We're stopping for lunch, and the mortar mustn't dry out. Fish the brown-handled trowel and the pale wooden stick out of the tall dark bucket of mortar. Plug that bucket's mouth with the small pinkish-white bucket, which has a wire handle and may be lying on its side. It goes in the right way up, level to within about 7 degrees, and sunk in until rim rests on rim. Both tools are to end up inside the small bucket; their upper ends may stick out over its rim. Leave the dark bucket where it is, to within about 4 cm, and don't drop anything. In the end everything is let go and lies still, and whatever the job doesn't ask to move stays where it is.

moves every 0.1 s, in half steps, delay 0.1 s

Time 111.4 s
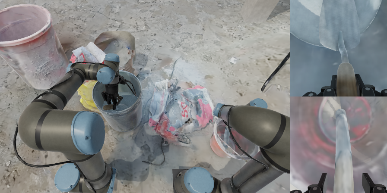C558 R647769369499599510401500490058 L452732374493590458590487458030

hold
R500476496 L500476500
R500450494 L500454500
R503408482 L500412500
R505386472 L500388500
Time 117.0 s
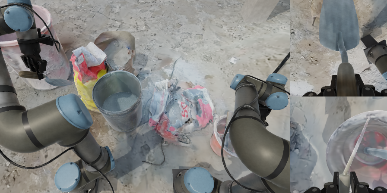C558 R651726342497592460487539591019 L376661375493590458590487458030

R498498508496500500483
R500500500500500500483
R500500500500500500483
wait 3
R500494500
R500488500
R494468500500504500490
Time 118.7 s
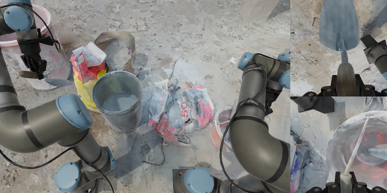C558 R639693347486590459511542590017 L376661375493590458590487458030

R445364515500536500490
R445364515500538500490
R445362515502538500490
R443364517500538500490
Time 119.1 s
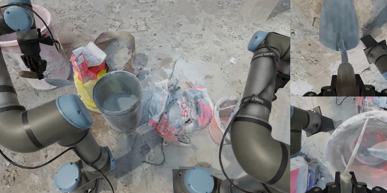C558 R631671349478590463530542586017 L376661375493590458590487458030

R441366517500538500490
R437370519500538500490
R435374521500538500490
R425382522500538500490
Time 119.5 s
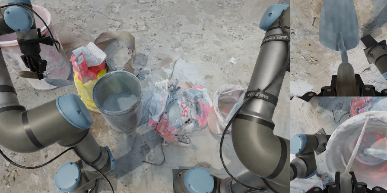C558 R618644353469590471552542574017 L376661375493590458590487458030

R419386524500540500490
R404400527500538500490
R398410531498536500490
R386428532498532500490
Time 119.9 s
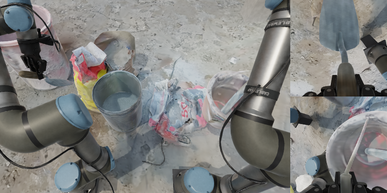C558 R604627357463590478567542561017 L376661375493590458590487458030

R380438534500532500490
R370456535500528500490
R366462537502526500490
R362476537500524500490
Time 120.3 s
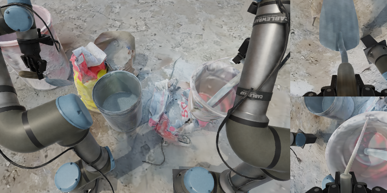C558 R581616364460590485578542547017 L376661375493590458590487458030

R362482537500524500490
R360490537500524500490
R358494539502522500490
R358496539500522500490
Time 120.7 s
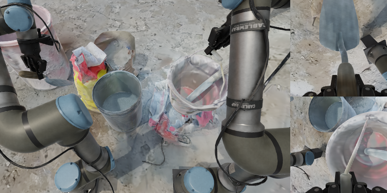C558 R552613372458590493585542533017 L376661375493590458590487458030

R358496539500522500490
R360496539500524500490
R360496537502524500490
R360496539500522500490
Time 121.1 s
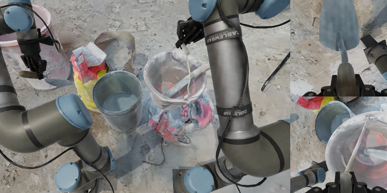C558 R529613378458591498588542522017 L376661375493590458590487458030

R360496539500522500490
R360498541500522500490
R360496541502524500490
R360498541500522500490
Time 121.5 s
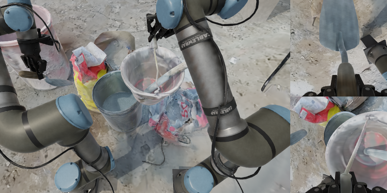C558 R500613386458591505591542507017 L376661375493590458590487458030

R360498541500522500490
R366510537500522500490
R372520537502522500490
R392538532500518500490
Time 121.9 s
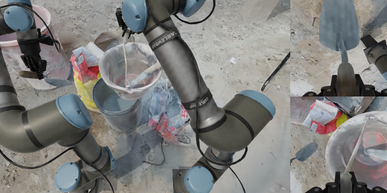C558 R478614393459591510591542496017 L376661375493590458590487458030

R404546529500514502490
R429558520500512500490
R439562517502510500490
R463564512502506500490
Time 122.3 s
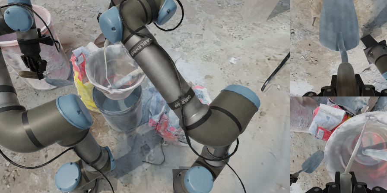C558 R460625398460591514590541487017 L376661375493590458590487458030

R476558507
R492546502
R496534500
R502518500
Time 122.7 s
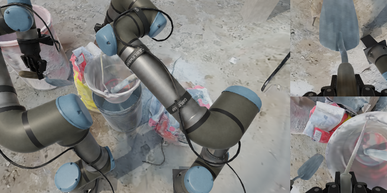C558 R457635399460590515590542486017 L376661375493590458590487458030

R502510500
hold
hold
R500496502
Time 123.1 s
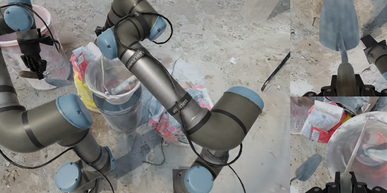C558 R457636398460590515590542486017 L376661375493590458590487458030

R500496502
hold
hold
hold
hold
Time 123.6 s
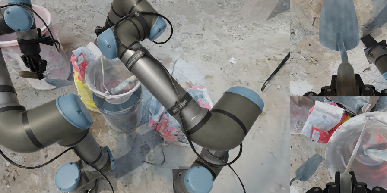C558 R457636399460590515590542486017 L376661375493590458590487458030

hold
hold
hold
hold
hold
